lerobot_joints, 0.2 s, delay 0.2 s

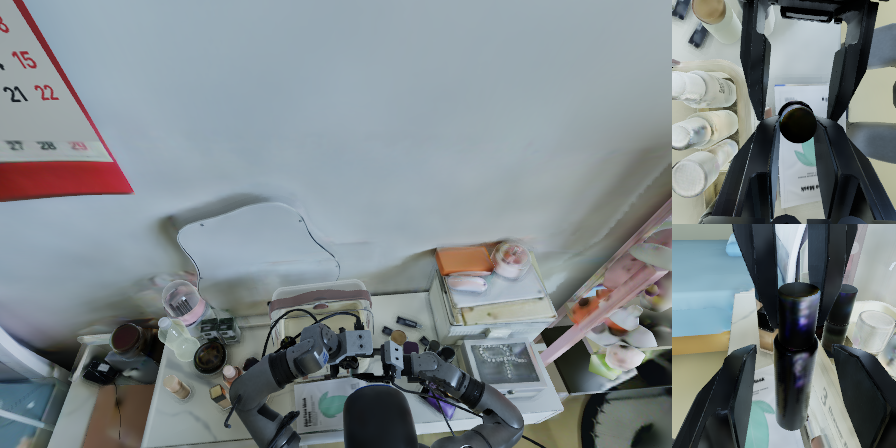R joints -39 -59 29 -31 64 15 30, 227 15 231, 12 98 -13, 99 -12 0, 43. L joints -119 61 -64 -16 -64 74 -57, 228 27 258, -1 -46 -89, -100 2 0, 18. Camera -64 76 1107, 65 -4 -76, -7 -100 -1
{"right_j1.pos": -39.3, "right_j2.pos": -59.4, "right_j3.pos": 29.2, "right_j4.pos": -31.0, "right_j5.pos": 64.4, "right_j6.pos": 15.4, "right_j7.pos": 30.4, "right_grip.pos": 52, "left_j1.pos": -118.8, "left_j2.pos": 60.9, "left_j3.pos": -64.1, "left_j4.pos": -16.4, "left_j5.pos": -64.1, "left_j6.pos": 74.4, "left_j7.pos": -56.7, "left_grip.pos": 22}

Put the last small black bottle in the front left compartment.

{"right_j1.pos": -40.1, "right_j2.pos": -58.1, "right_j3.pos": 30.5, "right_j4.pos": -30.7, "right_j5.pos": 63.5, "right_j6.pos": 16.1, "right_j7.pos": 29.6, "right_grip.pos": 0, "left_j1.pos": -118.8, "left_j2.pos": 60.9, "left_j3.pos": -64.1, "left_j4.pos": -16.4, "left_j5.pos": -64.1, "left_j6.pos": 74.5, "left_j7.pos": -56.7, "left_grip.pos": 0}
